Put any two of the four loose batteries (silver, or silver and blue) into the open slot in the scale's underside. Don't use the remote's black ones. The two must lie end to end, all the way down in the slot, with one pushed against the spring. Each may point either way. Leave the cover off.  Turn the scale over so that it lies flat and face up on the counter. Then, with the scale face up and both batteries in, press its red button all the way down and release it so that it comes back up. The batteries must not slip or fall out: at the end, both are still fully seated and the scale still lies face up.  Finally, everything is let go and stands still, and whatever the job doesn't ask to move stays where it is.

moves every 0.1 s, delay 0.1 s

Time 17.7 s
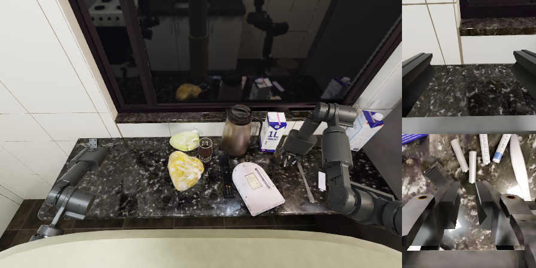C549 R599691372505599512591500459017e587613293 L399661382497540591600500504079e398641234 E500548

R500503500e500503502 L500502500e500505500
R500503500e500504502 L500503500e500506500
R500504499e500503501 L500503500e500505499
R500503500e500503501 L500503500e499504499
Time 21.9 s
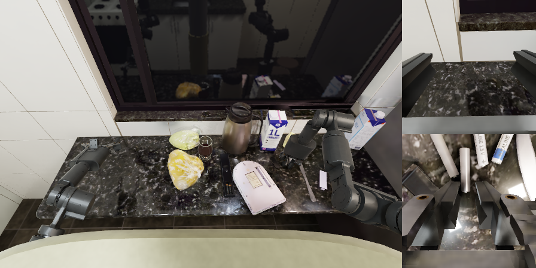C547 R602698378505599511591500458017e589612299 L399660388497540591600500504079e398639239 E500548

hold
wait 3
R500500500500500500491
R501500500500500500491
R500500500500500500493
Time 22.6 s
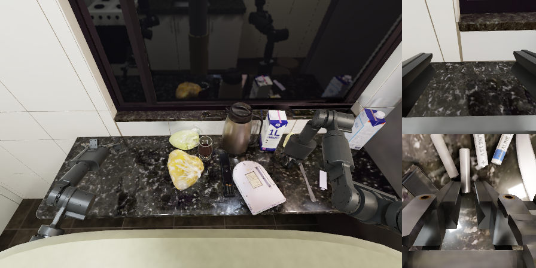C547 R602698378505599511591500457012e589612299 L399660388497540591600500504079e398639239 E500548

hold
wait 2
R501494500
R500489500
R500487500
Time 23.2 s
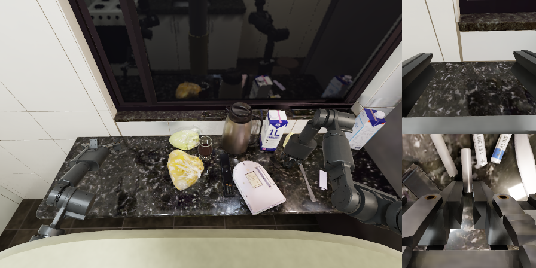C547 R602697378505599510590500457009e589612299 L399660388497540591600500504079e398639239 E500548

R500491500
R499491500
R499488500
R499486500
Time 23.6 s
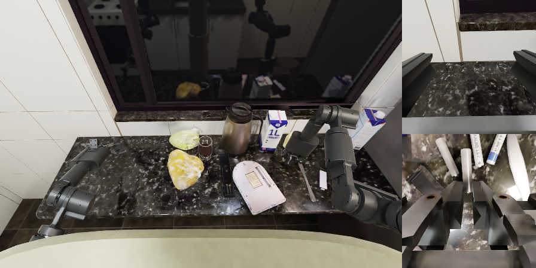C547 R602692378504599511590500457009e589612299 L399660388497540591600500504079e398639239 E500548

R499486499
R499486499
R500486500
R499486500
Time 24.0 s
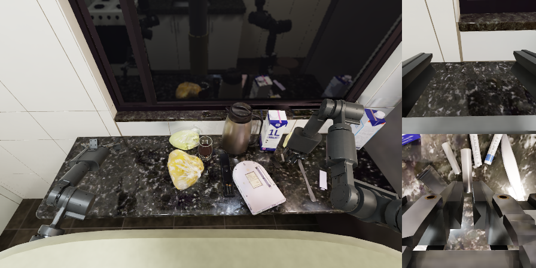C547 R602686378504599511590500457009e588611300 L399660388497540591600500504079e398639239 E500548

R496489496500496500500
R492492493500493500500
R490493492500493500500
R491494492500493500500
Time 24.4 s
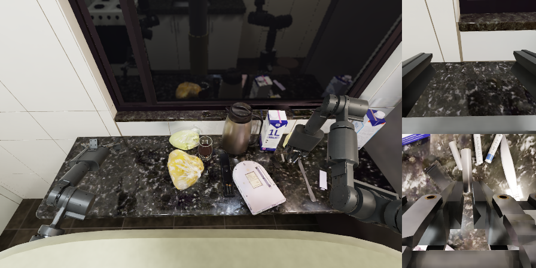C547 R600681376504599511593500463009e588612299 L399660388497540591600500504079e398639239 E500548

R491498491500493500500
R490500490500493500500
R489501489500492500500
R489501490500492500500
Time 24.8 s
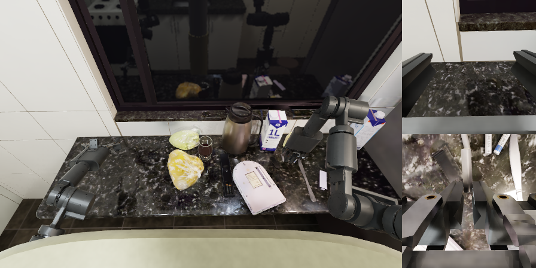C547 R596680372503599512596500473009e587615296 L399660388497540591600500504079e398639239 E500548

R491501491500494500500
R491501491500494500500
R490501490499493500500
R489501490499492500500
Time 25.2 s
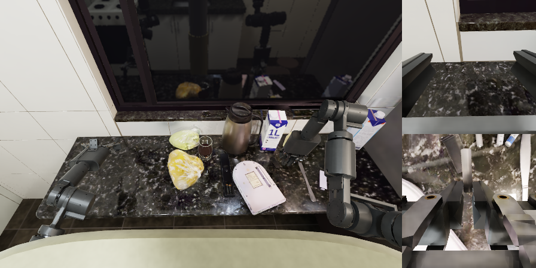C547 R592680368502599512599500483009e586618292 L399660388497540591600500504079e398639239 E500548

R489501491500492500500
R490501491500493500500
R490501491500493500500
R490500490500493500500
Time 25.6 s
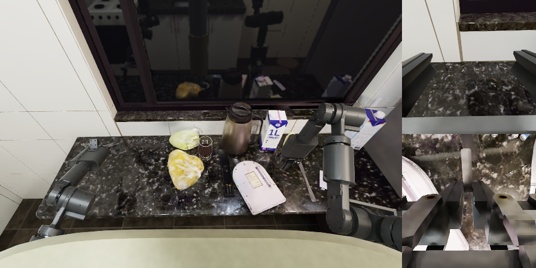C547 R588680365501599512600500495009e586620290 L399660388497540591600500504079e398639239 E500548

R490501489500493500500
R489501490500492500500
R490501491500493500500
R491501491500493500500
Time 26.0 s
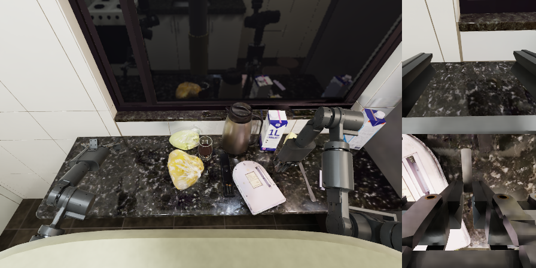C547 R584680361500599512600500506009e585622286 L399660388497540591600500504079e398639239 E500548

R490501491500493500500
R489501490500493501500
R490500490500493501500
R491501491500493500500
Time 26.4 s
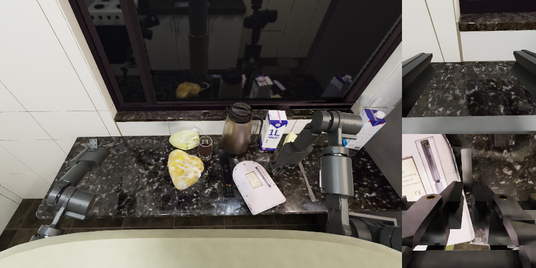C547 R579680357498599512599501516009e585624284 L399660388497540591600500504079e398639239 E500548

R495501495500496500500
R495501495500496500500
R494500494500495500500
R493501494500495500500
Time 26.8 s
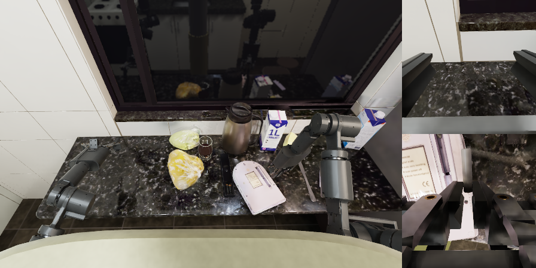C547 R576680354496599512597501524009e585625282 L399660388497540591600500504079e398639239 E500548

R494501495500495500500
R495501495500496500500
R495500495500496500500
R495501495500496500500
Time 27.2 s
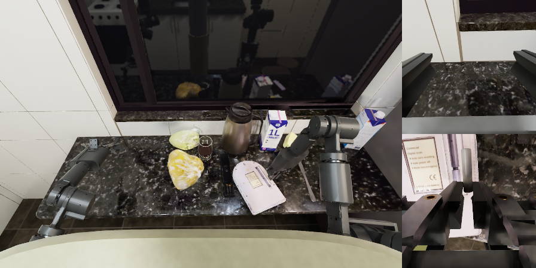C547 R574680352496599512595501530009e585626280 L399660388497540591600500504079e398639239 E500548

R496501496
R497501497500498500500
R497502498
R498503498500498500500
